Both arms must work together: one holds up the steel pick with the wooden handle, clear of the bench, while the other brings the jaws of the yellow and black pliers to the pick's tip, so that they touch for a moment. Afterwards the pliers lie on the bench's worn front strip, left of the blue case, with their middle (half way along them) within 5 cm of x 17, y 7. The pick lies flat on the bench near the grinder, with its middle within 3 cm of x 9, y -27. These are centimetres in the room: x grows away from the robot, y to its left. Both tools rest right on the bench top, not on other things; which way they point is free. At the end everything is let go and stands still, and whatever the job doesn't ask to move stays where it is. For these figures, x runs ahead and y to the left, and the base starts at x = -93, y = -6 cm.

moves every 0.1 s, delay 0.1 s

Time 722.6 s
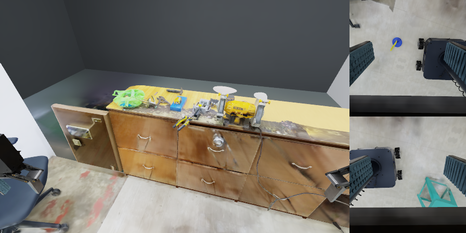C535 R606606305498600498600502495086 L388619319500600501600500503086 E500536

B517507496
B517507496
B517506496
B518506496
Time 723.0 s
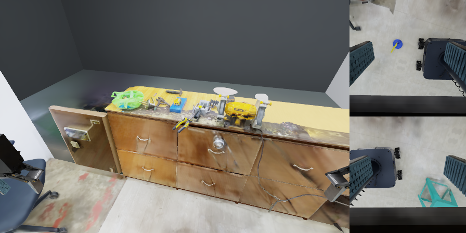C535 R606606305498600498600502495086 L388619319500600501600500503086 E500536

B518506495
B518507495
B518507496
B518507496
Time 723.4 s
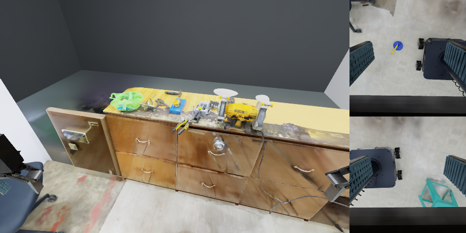C535 R606606305498600498600502495086 L388619319500600501600500503086 E500536

B518507496
B517507496
B517507495
B517507496
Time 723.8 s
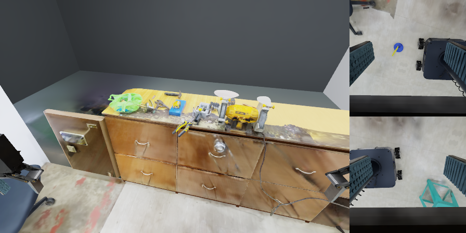C535 R606606305498600498600502495086 L388619319500600501600500503086 E500536

B518507496
B518507496
B518507496
B518507495
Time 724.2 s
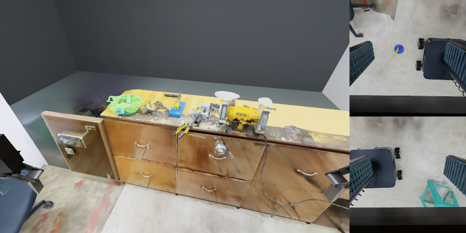C535 R606606305498600498600502495086 L388619319500600501600500503086 E500536

B517507495
B517507496
B517507496
B518506496
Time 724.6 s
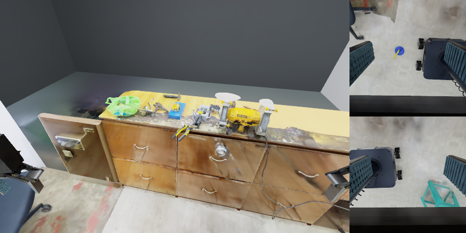C535 R606606305498600498600502495086 L388619319500600501600500503086 E500536

B518506496
B518506496
B518507495
B518507495
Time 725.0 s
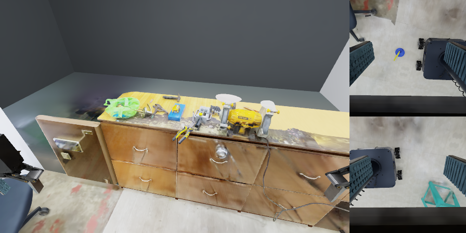C535 R606606305498600498600502495086 L388619319500600501600500503086 E500536

B517507496
B517507496
B517507496
B518507496
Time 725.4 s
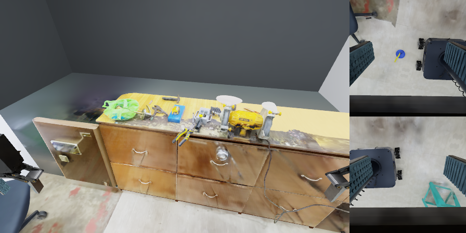C535 R606606305498600498600502495086 L388619319500600501600500503086 E500536

B518507496
B518507495
B518507495
B517507496
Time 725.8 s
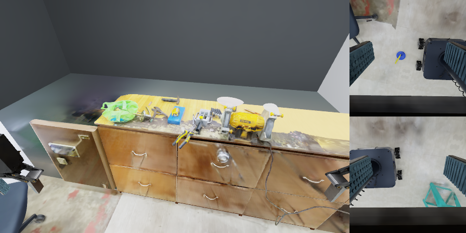C535 R606606305498600498600502495086 L388619319500600501600500503086 E500536

B517507496
B517507496
B518507496
B518507496
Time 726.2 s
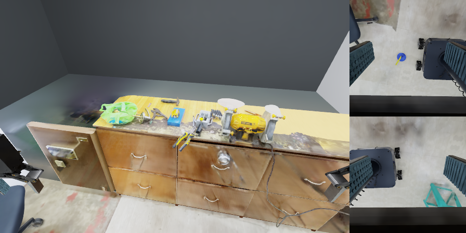C535 R606606305498600498600502495086 L388619319500600501600500503086 E500536

B518506495
B518506495
B518507496
B517507496
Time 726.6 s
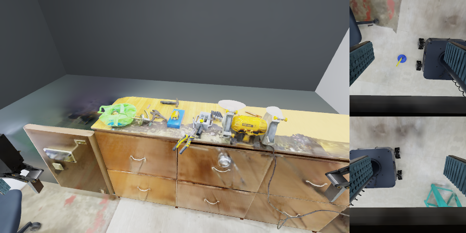C535 R606606305498600498600502495086 L388619319500600501600500503086 E500536

B517507496
B517507496
B518507496
B518507495
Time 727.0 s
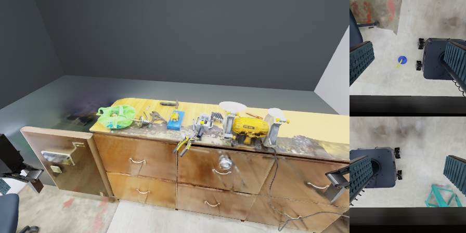C535 R606606305498600498600502495086 L388619319500600501600500503086 E500536

B518507495
B518507496
B518507496
B517507496
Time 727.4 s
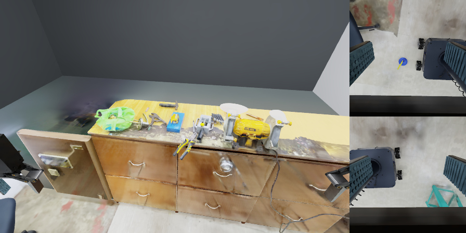C535 R606606305498600498600502495086 L388619319500600501600500503086 E500536

B517507495
B517507496
B518507496
B518507495
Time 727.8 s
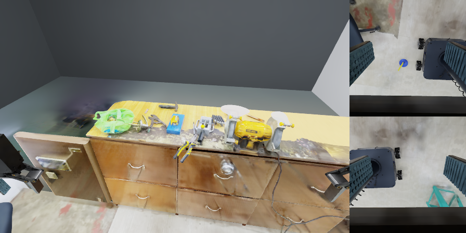C535 R606606305498600498600502495086 L388619319500600501600500503086 E500536

B518506496
B518506496
B517506496
B517507496
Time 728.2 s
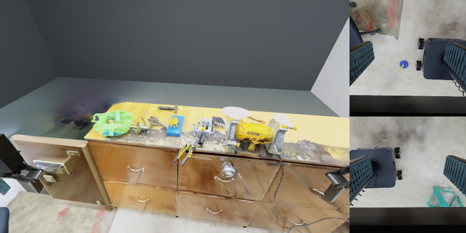C535 R606606305498600498600502495086 L388619319500600501600500503086 E500536

B517507495
B518507495
B518507496
B518507496
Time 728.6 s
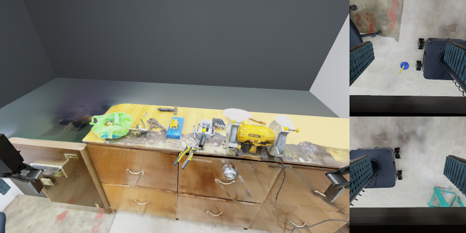C535 R606606305498600498600502495086 L388619319500600501600500503086 E500536

B518507496
B517507496
B517507495
B517507495
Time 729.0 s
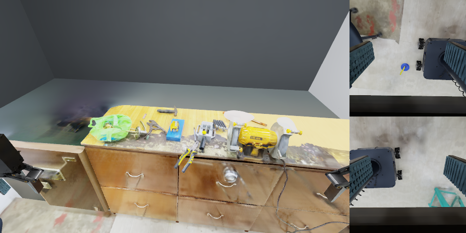C535 R606606305498600498600502495086 L388619319500600501600500503086 E500536

B518507496
B518507496
B518507496
B518507496
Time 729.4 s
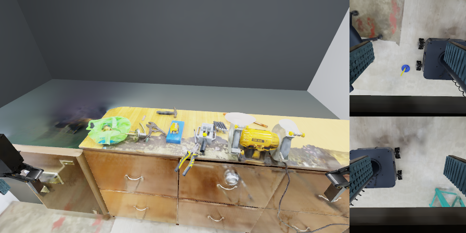C535 R606606305498600498600502495086 L388619319500600501600500503086 E500536

B517507496
B517507495
B517507495
B517507496
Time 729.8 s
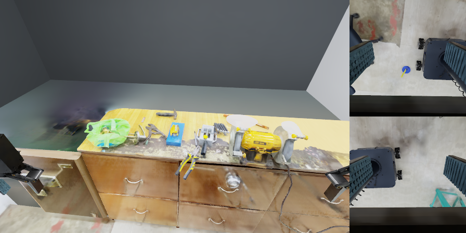C535 R606606305498600498600502495086 L388619319500600501600500503086 E500536

B518507496
B518507496
B518507496
B518507496
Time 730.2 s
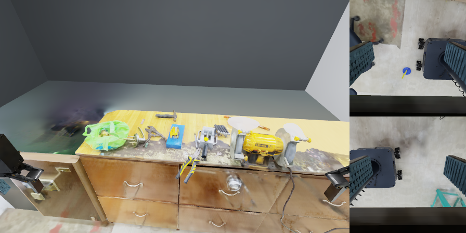C535 R606606305498600498600502495086 L388619319500600501600500503086 E500536

B517506496
B517506495
B517506495
B518507496
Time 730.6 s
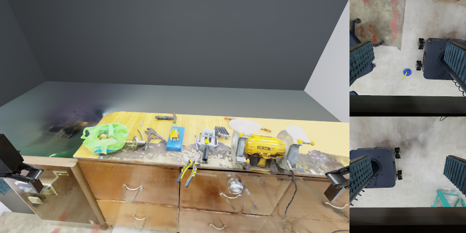C535 R606606305498600498600502495086 L388619319500600501600500503086 E500536

B518507496
B518507496
B518507496
B517507496
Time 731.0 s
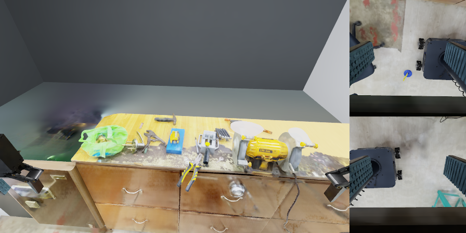C535 R606606305498600498600502495086 L388619319500600501600500503086 E500536

B517507495
B517507495
B517507496
B518507496
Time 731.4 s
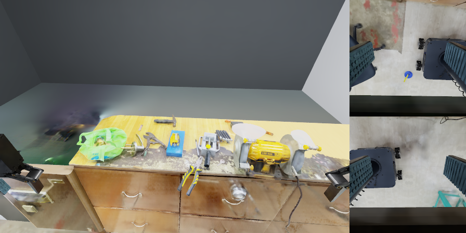C535 R606606305498600498600502495086 L388619319500600501600500503086 E500536

B518507496
B518507496
B518507495
B517507495
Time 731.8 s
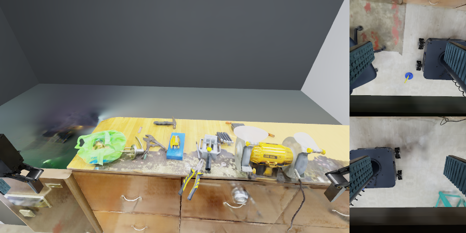C535 R606606305498600498600502495086 L388619319500600501600500503086 E500536

B517507496
B517507496
B517507496
B518507496
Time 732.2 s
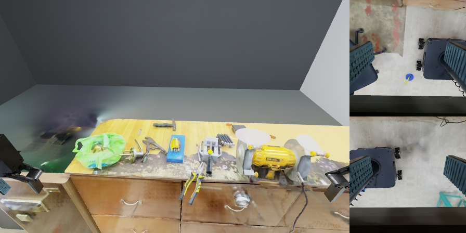C535 R606606305498600498600502495086 L388619319500600501600500503086 E500536

B518507496
B518507496
B518507495
B517507495
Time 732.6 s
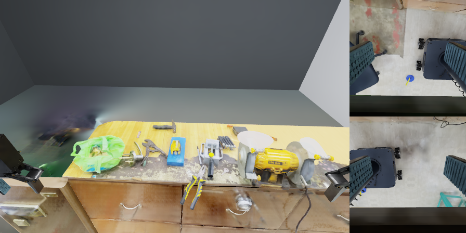C535 R606606305498600498600502495086 L388619319500600501600500503086 E500536

B517507496
B517507496
B517507496
B518507496
